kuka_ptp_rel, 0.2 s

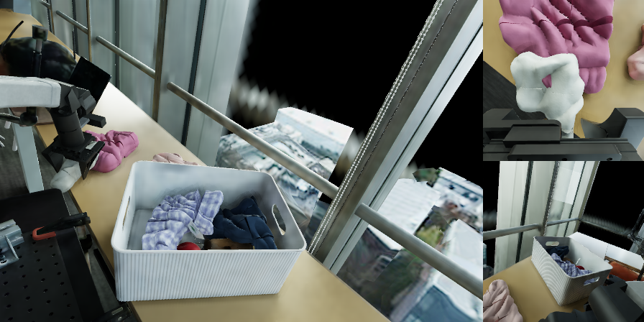R joints 47 147 132 -61 0 0, 350 372 26, 17 18 -97, 73 -68 0, 74. Camera 272 -377 537, 62 62 -48, 77 -59 23

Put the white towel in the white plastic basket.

PTP_REL {A1 0.01, A2 -0.06, A3 -0.04, A4 0.02, A5 0.00, A6 0.01}
GRIP(73.9)
